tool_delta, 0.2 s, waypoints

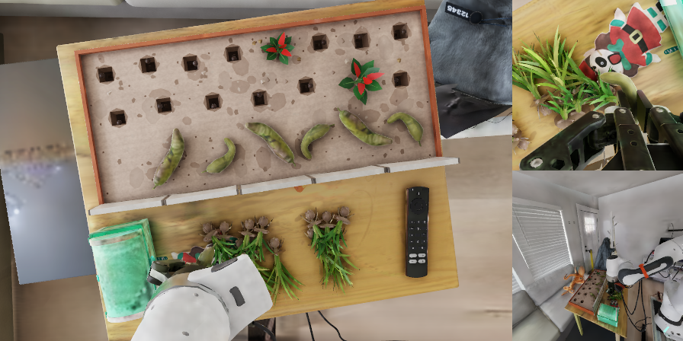R -48 680 -189, 1 100 0, -95 1 30, 13. Camera 777, 5 100 -6, 100 -5 0

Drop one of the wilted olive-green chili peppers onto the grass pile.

R504496521499500497487
